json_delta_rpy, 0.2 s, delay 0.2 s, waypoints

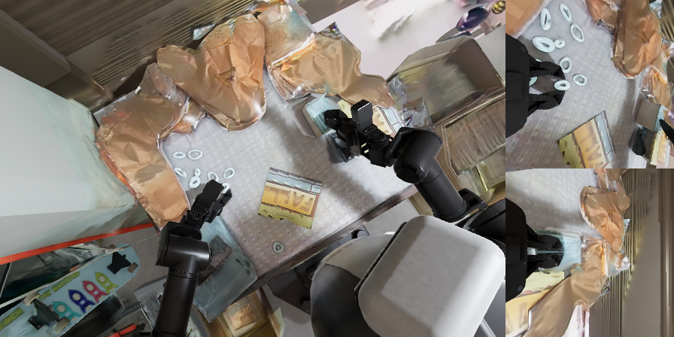R 417 -245 83, 72 -1 -69, -2 -100 0, 2. L 388 189 12, 23 -50 -84, -91 -42 0, 26. Camera 303 114 1021, 9 -5 -99, -52 -85 -1

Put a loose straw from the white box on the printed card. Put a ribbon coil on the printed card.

{"right": {"position": {"x": -1.7, "y": 1.0, "z": 2.0}, "rotation": {"roll": 0.1, "pitch": 0.5, "yaw": -0.6}, "grip": 0.00}, "left": {"position": {"x": -1.7, "y": 1.1, "z": 0.0}, "rotation": {"roll": -0.5, "pitch": 0.5, "yaw": -0.2}, "grip": 0.00}}
